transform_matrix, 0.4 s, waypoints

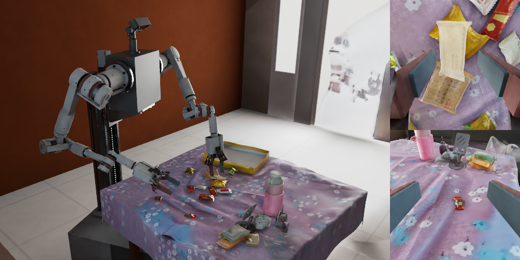R 399 -410 117, 94 -1 -35, 1 -100 3, 78. L 484 -89 55, 12 -8 -99, -59 -81 -1, 55. Camera 949 -1676 884, -32 88 -34, 94 34 0
right matrix: 0.354 0.005 0.935 0.399 0.032 -0.999 -0.007 -0.410 0.935 0.033 -0.354 0.117; gripper: 0.078
left matrix: 0.800 -0.588 0.121 0.484 -0.583 -0.809 -0.077 -0.089 0.143 -0.009 -0.990 0.055; gripper: 0.055

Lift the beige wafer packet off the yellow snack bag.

right matrix: 0.355 0.002 0.935 0.399 0.031 -0.999 -0.009 -0.413 0.934 0.032 -0.355 0.116
left matrix: 0.802 -0.586 0.120 0.485 -0.580 -0.810 -0.082 -0.086 0.145 -0.004 -0.989 0.060; gripper: 0.056
